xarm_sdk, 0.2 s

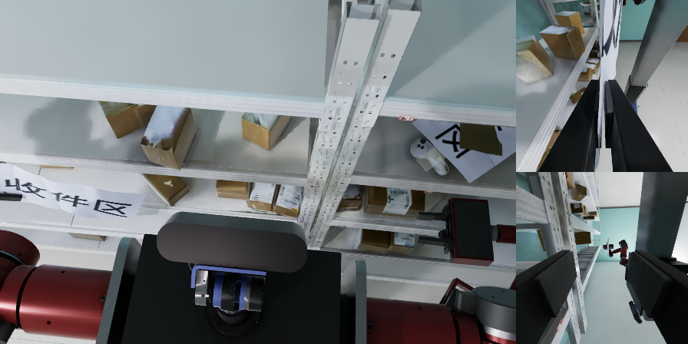R 291 -401 65, 2 99 -12, -100 3 3, 50. L 249 547 146, 19 -83 -52, -98 -17 -9, 2. Camera -93 -42 1127, 42 4 -91, 10 -100 0
right.set_servo_cartesian([291.0, -401.3, 65.4, 165.7, 83.0, -105.7])
right.set_gripper_position(546)
left.set_servo_cartesian([249.1, 546.9, 146.3, -170.6, -58.2, -88.4])
left.set_gripper_position(23)

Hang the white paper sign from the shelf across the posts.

right.set_servo_cartesian([290.3, -399.1, 65.6, 172.1, 82.2, -98.4])
right.set_gripper_position(547)
left.set_servo_cartesian([249.1, 546.9, 146.2, -170.6, -58.3, -88.3])
left.set_gripper_position(0)
